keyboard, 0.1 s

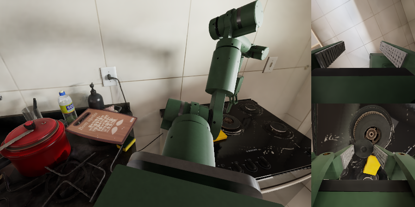R 412 494 742, -1 100 0, 58 0 -82, 51. L -489 592 -376, -27 96 7, 24 -1 97, 85. Base. Head -76 31. Camera 595, 0 53 85, 100 -1 0

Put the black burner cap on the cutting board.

R> a24 r10 s1 q4 x7
